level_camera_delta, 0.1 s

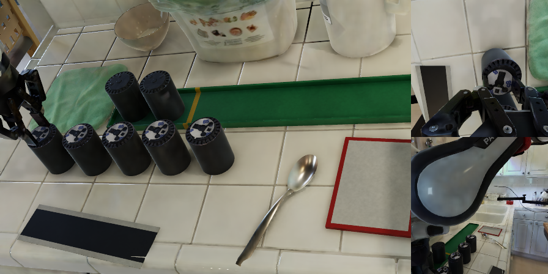R -516 609 698, 1 100 -1, 39 0 92, 38. Camera 708, -23 70 68, 95 31 0

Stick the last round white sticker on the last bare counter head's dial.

R499499505501499501462
